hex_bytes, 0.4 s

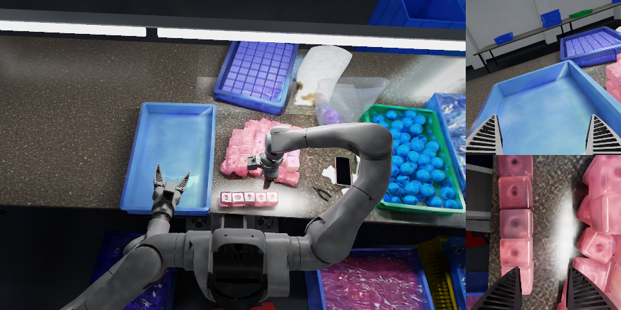R 169 1161 498, 0 100 0, -2 0 100, 63. L -226 1067 497, 3 36 93, 95 30 -14, 119. Camera 1289, 2 88 47, 100 -2 0

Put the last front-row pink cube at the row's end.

9AAA397AE80E8037CB84A800800800800800800027
